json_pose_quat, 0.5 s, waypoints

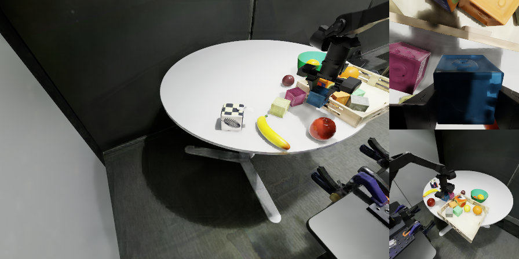R 406 -79 80, 0 1 -100, -97 -23 0, 41. Camera 42 543 527, 68 -22 -70, -41 -91 -10
{"arm": {"position": [0.406, -0.079, 0.080], "rotation": [0.002, -0.786, 0.619, 0.003], "gripper": 0.041}}

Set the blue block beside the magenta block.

{"arm": {"position": [0.424, -0.061, 0.083], "rotation": [-0.005, -0.964, 0.267, 0.000], "gripper": 0.000}}
